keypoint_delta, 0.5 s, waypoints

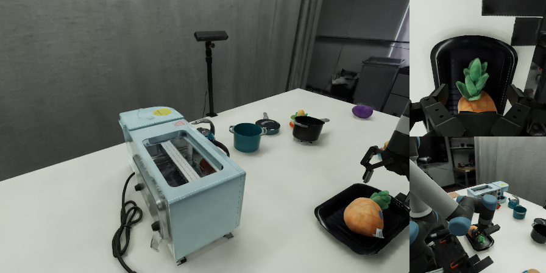R 468 426 428, -17 97 -17, 55 -5 -84, 85. Camera 508, -1 51 86, 100 2 0

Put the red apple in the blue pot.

R500470502497501505502501498
